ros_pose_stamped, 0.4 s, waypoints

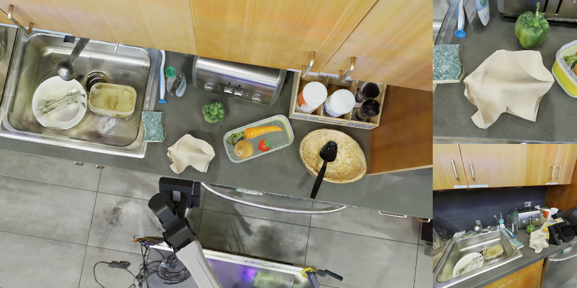R 363 245 134, 76 2 -65, 4 -100 2, 74. Camera 357 123 1474, 12 3 -99, 16 -99 -1
pose: {position: {x: 0.3633, y: 0.2453, z: 0.1335}, orientation: {x: 0.908, y: 0.021, z: 0.419, w: 0.001}}
gripper: {position: 0.0737}

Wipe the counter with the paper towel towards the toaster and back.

pose: {position: {x: 0.3697, y: 0.2515, z: 0.1274}, orientation: {x: 0.905, y: 0.004, z: 0.425, w: 0.008}}
